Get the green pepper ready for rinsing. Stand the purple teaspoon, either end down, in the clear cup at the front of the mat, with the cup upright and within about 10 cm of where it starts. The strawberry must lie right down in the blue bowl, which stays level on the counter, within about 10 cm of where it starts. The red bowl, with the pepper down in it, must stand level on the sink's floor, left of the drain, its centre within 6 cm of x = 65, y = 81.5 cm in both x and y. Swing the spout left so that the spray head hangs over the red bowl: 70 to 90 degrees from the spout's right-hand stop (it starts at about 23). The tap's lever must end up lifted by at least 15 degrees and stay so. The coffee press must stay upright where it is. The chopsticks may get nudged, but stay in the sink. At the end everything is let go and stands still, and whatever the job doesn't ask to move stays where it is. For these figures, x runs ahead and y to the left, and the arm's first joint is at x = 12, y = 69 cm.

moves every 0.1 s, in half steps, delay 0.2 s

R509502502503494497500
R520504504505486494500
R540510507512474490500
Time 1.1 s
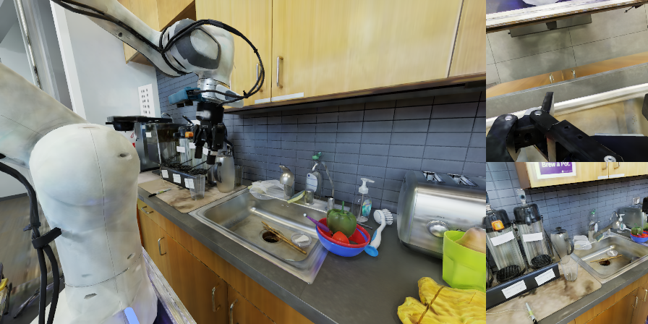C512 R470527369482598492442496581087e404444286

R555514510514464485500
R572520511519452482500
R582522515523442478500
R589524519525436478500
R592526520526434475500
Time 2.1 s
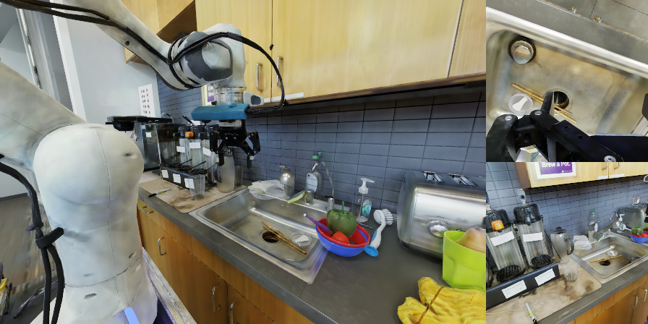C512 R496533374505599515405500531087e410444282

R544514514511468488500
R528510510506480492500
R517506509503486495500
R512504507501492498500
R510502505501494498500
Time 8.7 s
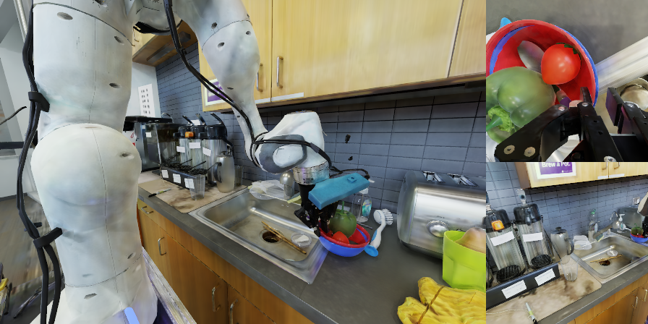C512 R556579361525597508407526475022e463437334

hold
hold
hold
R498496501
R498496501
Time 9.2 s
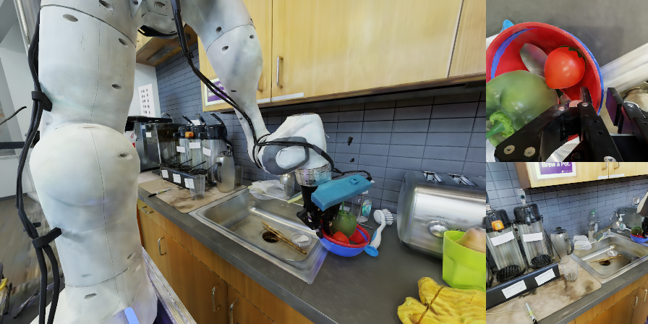C512 R557580361525597507407526475022e464438336

R498496501
R498496499
R498496499
R498496499
R498496499
R498496499500500500478
R498496499500500500478
R498496499500500500481
R498498499500500500492
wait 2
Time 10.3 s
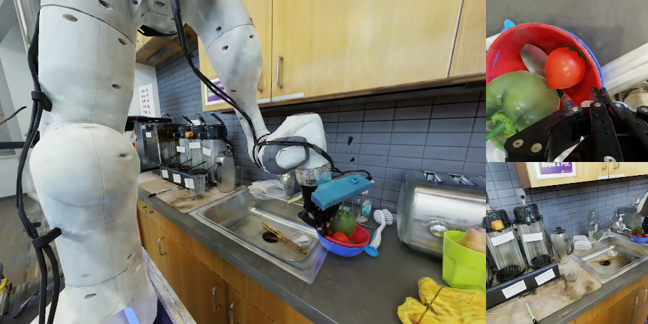C512 R557580361525597507407526475003e464438335

hold
hold
hold
R496498501
R496498501
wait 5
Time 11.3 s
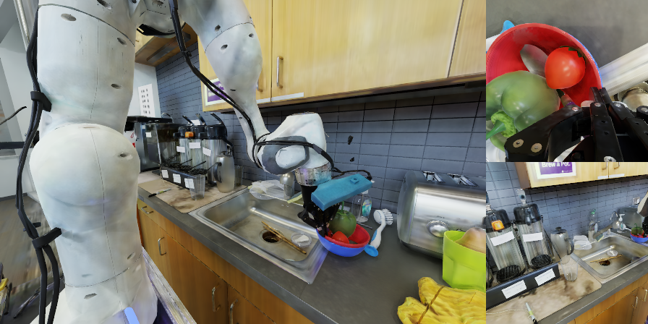C512 R557580361525597507407526474003e464438335

R501484502
R501466502
R500440500
R498418501
R489408503
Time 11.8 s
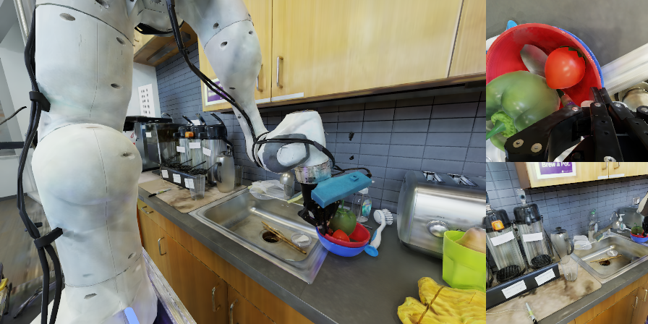C512 R558577361525597506407526474003e461436332

R480406504502500501497
R455428510502494501498
R431452513502488501498
R396478517502482501498
R372494520502478501498
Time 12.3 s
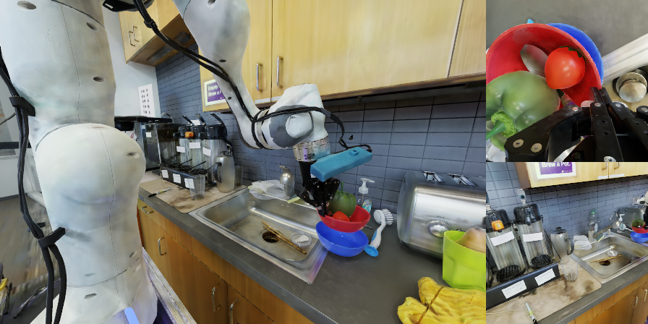C512 R554562362526596507408526471003e452433320

R353502532502470501497
R346502543502464501498
R352506557504454499498
R360510570504448499498
R374520586504440499497
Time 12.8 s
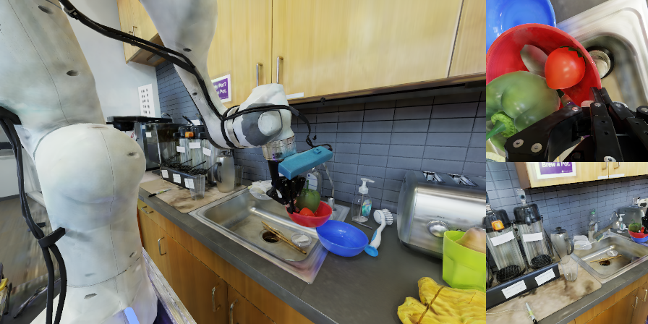C512 R529564368522597511415524454003e442431309

R386526599503432497497
R402534609503430497498
R412542617501428498498
R436552620501432498497
R458562622499434498498
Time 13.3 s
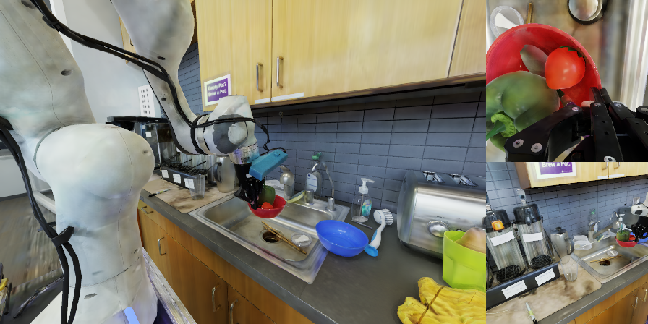C512 R504568386515597521441526424003e441432307

R489570622497440497497
R516572627495442491497
R535576629494446487497e452536770
R546582637495446483498e435554775
R541598634497450482497e467568757
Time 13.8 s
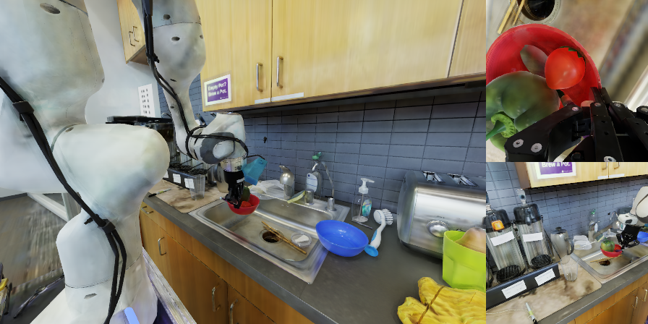C512 R492577403501596527467526409003e448433323

R529620629496452487497e521580728
R513644611496462493497e580592693
R506666588496474499497e630602659
R504670568497484503497e658608628
R502668560499490504497e674614604
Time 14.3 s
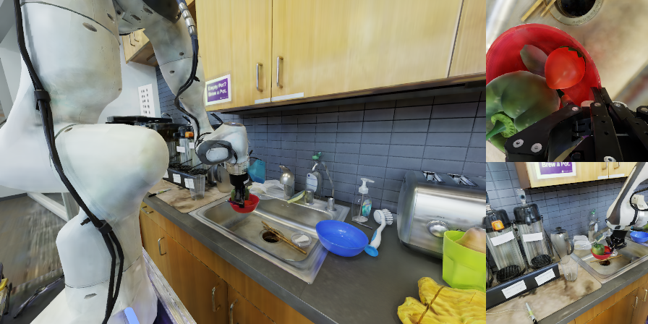C512 R497586417505597525488526404003e448438348

R497648553504496507497e664608578
R497624547504498507498e643598557
R501594539506500506497
R505570532506502505497
R502544529505504503497
